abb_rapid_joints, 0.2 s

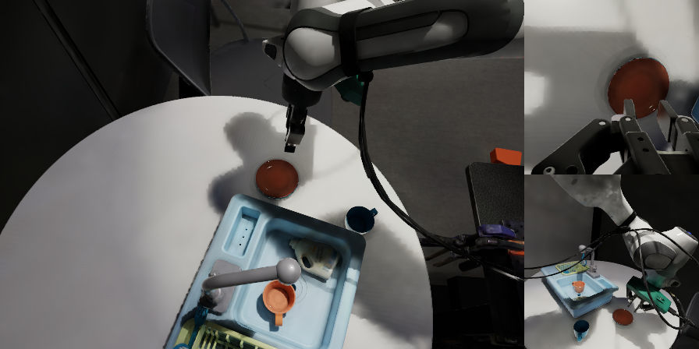R joints -16 41 -15 -90 32 122 -46, 628 -259 108, 7 29 -95, -2 96 29, 24. Camera 652 127 721, 4 -45 -89, -100 -10 0
MoveAbsJ [-15.7,41.0,-14.5,-90.1,31.8,121.9,-45.9], vmax, fine, tool0;
g_MoveTo 24.0;

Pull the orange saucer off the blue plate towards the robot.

MoveAbsJ [-19.4,44.8,-13.5,-87.6,38.5,120.1,-40.2], vmax, fine, tool0;
g_MoveTo 23.6;
